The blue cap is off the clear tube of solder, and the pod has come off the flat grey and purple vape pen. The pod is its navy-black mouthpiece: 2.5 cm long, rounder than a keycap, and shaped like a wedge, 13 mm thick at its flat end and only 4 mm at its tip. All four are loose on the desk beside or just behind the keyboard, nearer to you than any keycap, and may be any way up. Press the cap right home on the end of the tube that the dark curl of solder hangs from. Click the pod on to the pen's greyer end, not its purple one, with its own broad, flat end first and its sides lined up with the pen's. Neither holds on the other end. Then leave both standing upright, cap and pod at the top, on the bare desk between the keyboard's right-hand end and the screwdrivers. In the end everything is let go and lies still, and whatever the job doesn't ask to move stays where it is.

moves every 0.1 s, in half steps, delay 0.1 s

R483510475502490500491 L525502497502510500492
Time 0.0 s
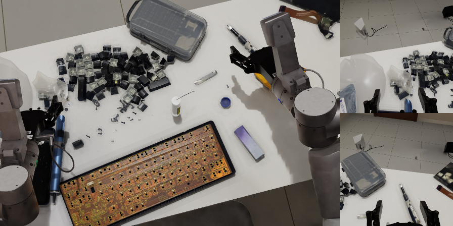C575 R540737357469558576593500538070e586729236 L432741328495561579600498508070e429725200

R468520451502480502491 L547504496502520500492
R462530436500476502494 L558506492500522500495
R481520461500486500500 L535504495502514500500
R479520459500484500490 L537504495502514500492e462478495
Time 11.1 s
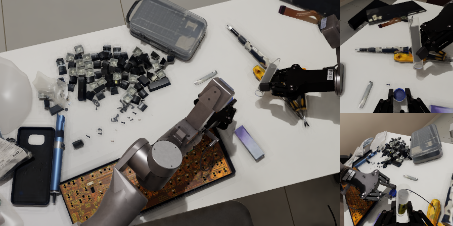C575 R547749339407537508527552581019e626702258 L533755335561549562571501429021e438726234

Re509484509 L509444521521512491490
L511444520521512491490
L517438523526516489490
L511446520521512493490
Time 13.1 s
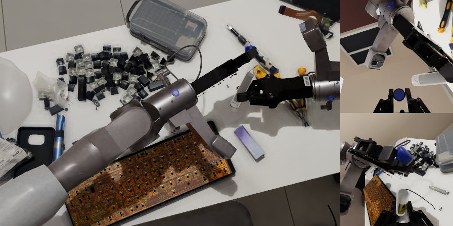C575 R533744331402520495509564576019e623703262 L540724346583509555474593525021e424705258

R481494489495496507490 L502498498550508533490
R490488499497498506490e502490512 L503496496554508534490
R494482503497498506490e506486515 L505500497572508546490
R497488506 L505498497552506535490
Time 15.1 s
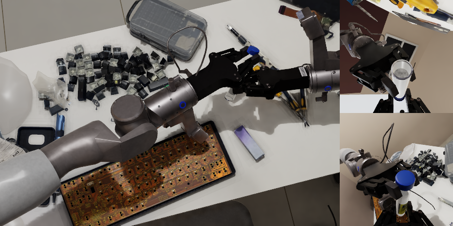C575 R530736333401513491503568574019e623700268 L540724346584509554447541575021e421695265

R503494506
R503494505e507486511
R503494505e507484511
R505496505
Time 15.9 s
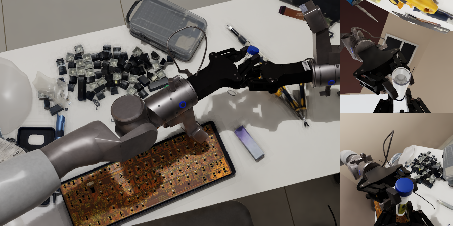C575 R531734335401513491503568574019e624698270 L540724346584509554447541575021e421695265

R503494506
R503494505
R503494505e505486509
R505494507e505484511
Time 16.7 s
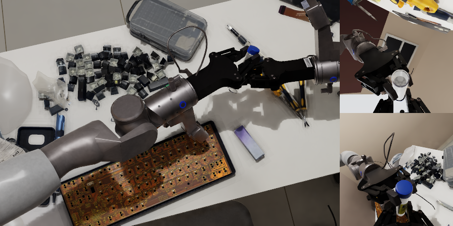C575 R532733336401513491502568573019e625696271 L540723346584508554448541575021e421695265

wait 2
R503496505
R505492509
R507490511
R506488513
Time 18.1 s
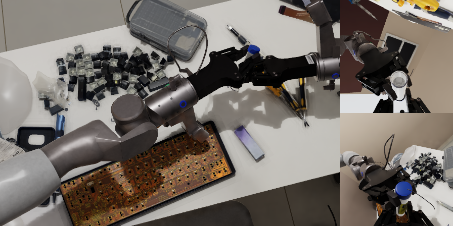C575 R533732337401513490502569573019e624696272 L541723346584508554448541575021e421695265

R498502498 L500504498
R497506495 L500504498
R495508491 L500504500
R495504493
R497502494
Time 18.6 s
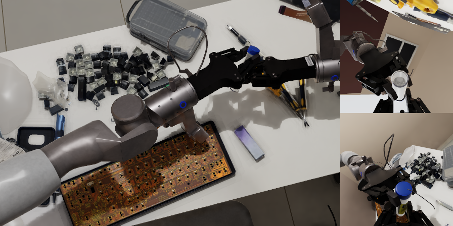C575 R533733336401514491503568573019e625696271 L541724345584509554448541575021e421695265

R497500495
R497500495
R497500494
R497500494
R497500495
R497500495
R497500495 L500498500500500500514
R497500495 L500498500500500500513
R497500495 L500498502500498500511
R502504500 L500498500
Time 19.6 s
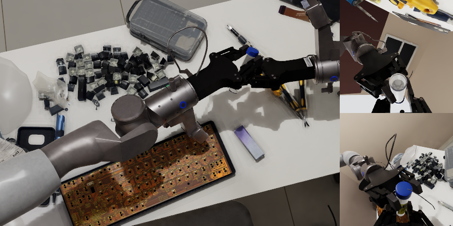C575 R532732335401513490501568573019e625696271 L540724346583509555447541574032e421695265

R502504502 L500498498
hold
hold
L476498485493500495500
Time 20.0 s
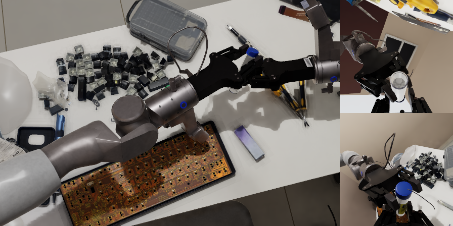C575 R532732336401513490502568573019e624696271 L541724346583509554447541574033e420695264

L452494469485498490500
R506508497513494496490 L438496463480498487500
R511518493525486493490 L441494460474498484500
R508510497517490496490 L461496474483498490500
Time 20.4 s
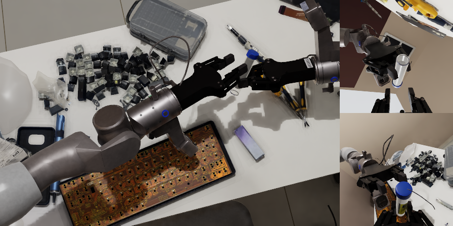C575 R533735334402517486500561579019e624696272 L530723339583509554451556566033e413695258

R508510499519492495490 L485496490456496470500
R513518494527486492490e502484514 L498498498419492446500
R515522492529484492490e502482516 L500500498409490441500
R517522494532484490490 L500500498409490441500
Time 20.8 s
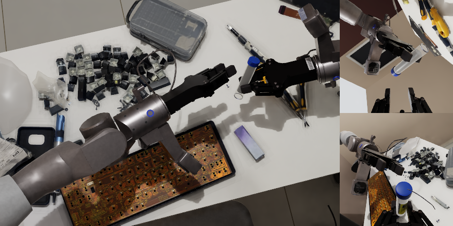C575 R535739333405524481495547588019e624694274 L528723338583509554473593526033e411699252

R517522494532484490490 L502498498411490441500
R517524494531484492490 L502498498411490441500
R517528492529484492490 L505496497409492439500
R519530491529484492490 L505496497409492439500
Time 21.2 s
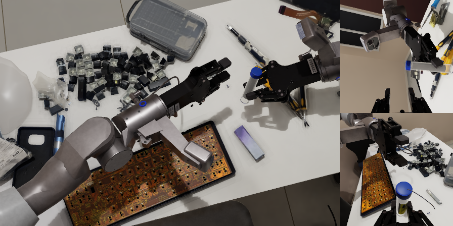C575 R539744331409535477486526595019e624693275 L528723338583510554517589458033e413706247

R519534491529484492490e507480507 L502496498411490441500
R521538491530484490490e509478505 L500498500411490441500
R519538495525488491490 L502496498423492447500
R510530497517492496490 L502496498439492459500
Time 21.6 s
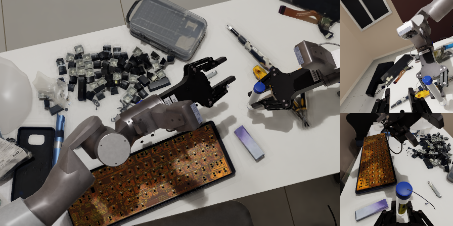C575 R542751329414545475476508597019e625691276 L528723338584509554547540421033e416712242

R507528495511494495490 L502496498452494469500
R503524496508496497490 L502496498465498475500
R500518498 L502496500486498488500
R500518498e499490510
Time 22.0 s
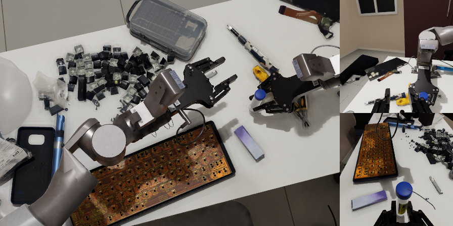C575 R543757329416549476472501596019e625691277 L528722337584509554554502416033e419716239

R500516500e498488512
R504510503
R501508504
R500512502
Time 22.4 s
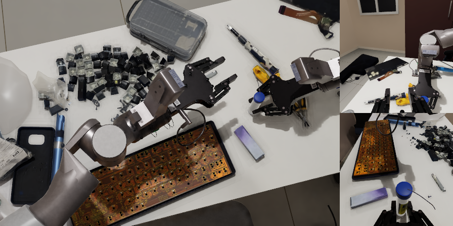C575 R543759329416549476472501596019e624690278 L528722337583509554554502416033e420716239

R500510502
R500504500
Re501490504
Re501490504
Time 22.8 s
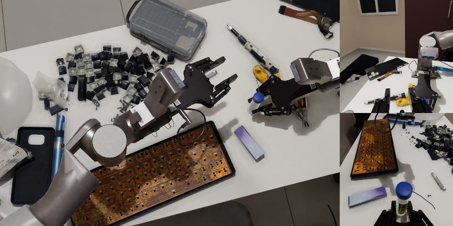C575 R543760329416548476473501596019e623691278 L528722337583509554554502416033e420716239

hold
hold
hold
hold
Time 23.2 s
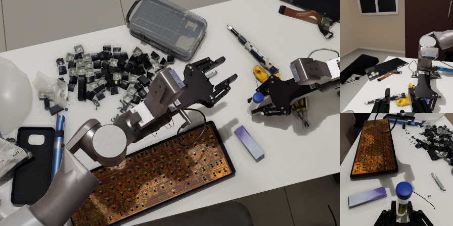C575 R543760329416549476473500596019e624690279 L528722337583509554554502416033e420716239

R502502500500500498519
R500502500502500498519
R500500500502500500515
R498496502
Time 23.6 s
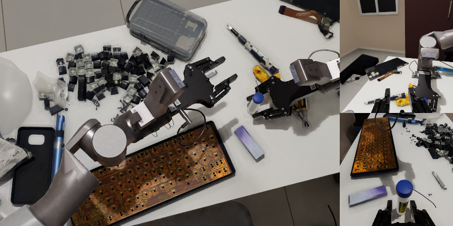C575 R543761329417550476473500596034e624690279 L528722337583509554554502416033e420716239

hold
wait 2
R521486507506492497500 L477506493496490501500
R545470512513486496500 L454512485492478501500
R549466513521482493500 L442516478490474503500
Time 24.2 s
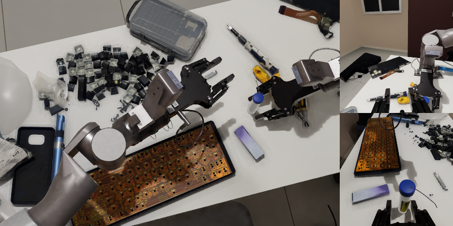C575 R546759329418551473468498595036e624689279 L525723337580510559559501419033e418716236

R540472502525476491500 L445516476490474503500
R524476485525472491500 L446514478490474501500
R515482480525474491500e516462498 L447516476490474501500
R511484475525474493500e517460496 L447514476490474503500
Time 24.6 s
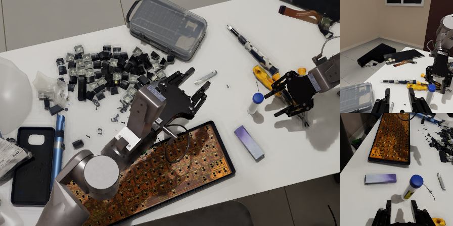C575 R553754327427562469450483585036e628683278 L512726333564517575576497435033e414717224

R514486474525472491500 L447514476490474503500
R511486475525472491500 L446514478490474501500
R508486475525472491500 L446518478490474501500
R505488477525474491500 L446518478490474503500
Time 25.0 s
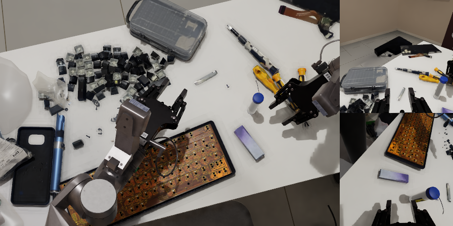C575 R556752321439572468432473568036e631677276 L500729329548523585588494452033e413717215

R503488478525474493500 L447518476490474503500
R501490480525472493500 L447518476490474501500
R499492482525472491500 L445522476490474501500
R494492483525472491500 L445524476490474503500
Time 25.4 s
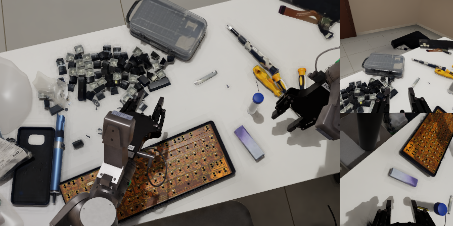C575 R557751317450582471418467548036e633673274 L488732325530530591595493471033e414717207

R490494483525472493500e506480497 L445524476490474503500
R488496484525472493500e504482499 L445526476490474501500
R488496486525472491500 L445528476490474501500
R483498490525472493500 L443530476490474501500
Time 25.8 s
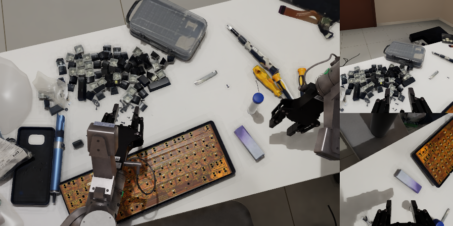C575 R556751314461589478409466524036e634671273 L475738321511537592599494491033e415717201

R481500489523472493500 L443532476490474501500
R479502489523472493500 L441534476490474501500
R475502489525472493500 L443534474490472501500
R473502488525472493500 L441534476490472503500
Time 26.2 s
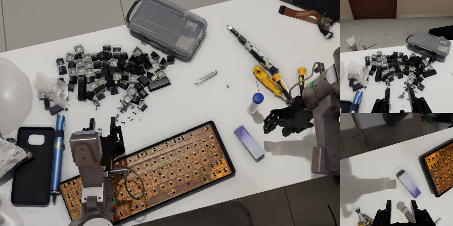C575 R553752313471595488405470499036e633671274 L463744316492543590599495511033e418718195

R474504486523472493500 L441536476490474501500
R474504486523472493500 L442538478490474501500
R476504487521474493500 L450536481490476503500
R484504488513484496500 L469524488494484501500
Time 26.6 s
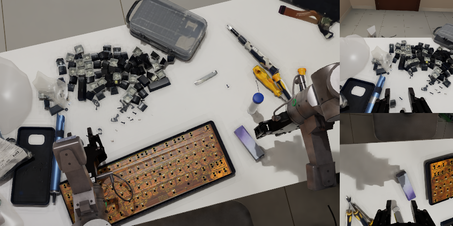C575 R548752312478597500406478475036e633673275 L451750311475549583595498530033e423720192

R485506490513484496500 L484528498496486499500e535518495
R485506492517480494500 L492534503496486499500e547524498
R484506488513482496500 L496532501494490499500
R485510490515480494500 L498516502
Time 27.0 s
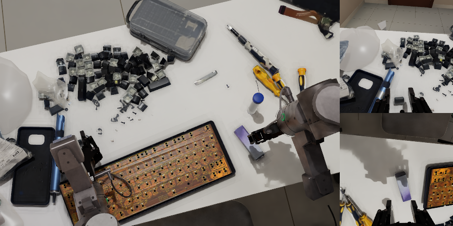C575 R546753311481598508408485463036e631675276 L449756311468551580592499538033e428723192

R487514490519478493500 L498504502
R488512486513482496500 Le515504492
R491514489508488497500 Le519504491
R493514493508488497500 L500504498
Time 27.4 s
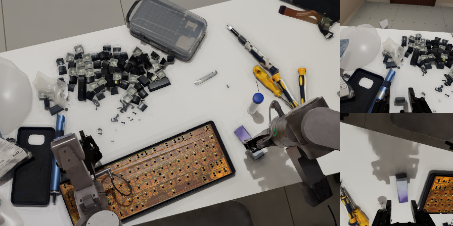C575 R545756311484597518413495450036e630677277 L448756312467552579592499538033e431723191

R491516491508486497500
R493516493508486497500
R495512491506490497500
R497506492
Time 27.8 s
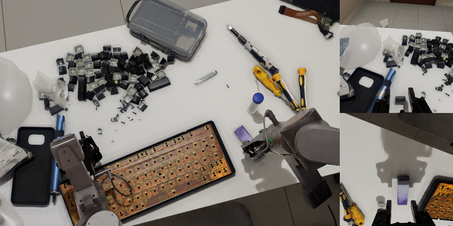C575 R544758310484596523418500443036e630678277 L448756312467552579592499539033e432724191

R497504494 Le513504494
R498502498 Le513502494
hold
hold
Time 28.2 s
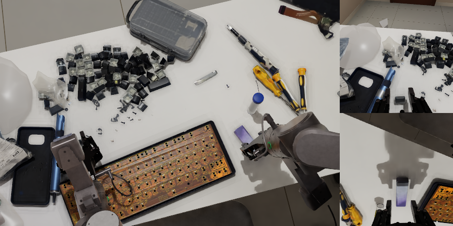C575 R543759310484596523418501442036e630679277 L448756312467552579592499539033e433724190

hold
R498512498 L502512500
R498522498 L502524502
R499524496 L502526500500498502500
R499520496 L504520501
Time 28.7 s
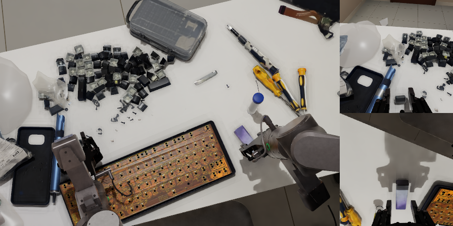C575 R543762310484596524418501442036e629680277 L448760312466552579592500539033e433724190

R498512498 L506512503
R498512498 L502508502
R498512500 L502510502
R500514498 L502514500
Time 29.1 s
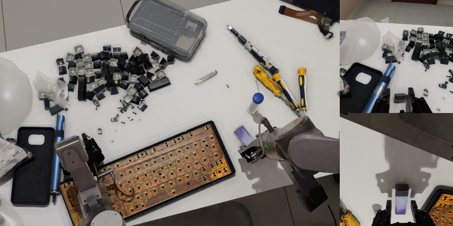C575 R543764309484596523418501442036e629681278 L448763312466552579592500540033e434724190

R500514498 L502514500
R500510498498500502464 L502508500500502500466
R498504498498500502464 L504502501500500500466
R502502500500500500478 L502498500502500500479e509502495
